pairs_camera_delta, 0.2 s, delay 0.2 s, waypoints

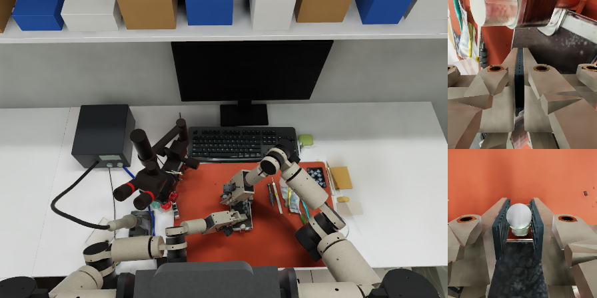R 1 185 1190, -43 43 79, -6 -89 45, 16. L 69 251 1171, 69 3 72, -61 57 55, 0. Camera 1190, 1 -46 -89

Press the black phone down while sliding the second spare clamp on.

R: position x=+7 y=+0 z=+0 rotation rx=-0.1 ry=-0.3 rz=+0.3 grip=-10 | L: position x=-1 y=+1 z=+0 rotation rx=-0.4 ry=-0.3 rz=-0.2 grip=+1
